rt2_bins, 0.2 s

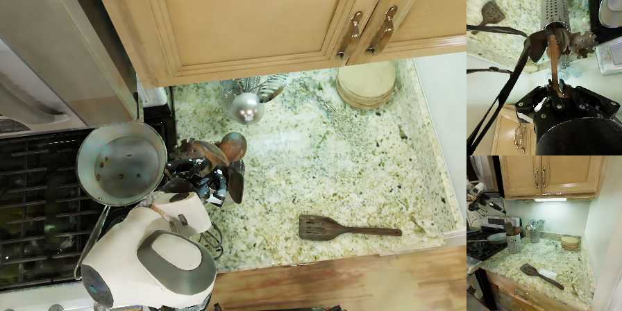R 484 146 373, 66 -45 -61, 56 83 -1, 24. Camera 263 112 1104, 31 -1 -95, -5 -100 -1

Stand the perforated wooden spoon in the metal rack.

0 127 128 120 128 129 132 255
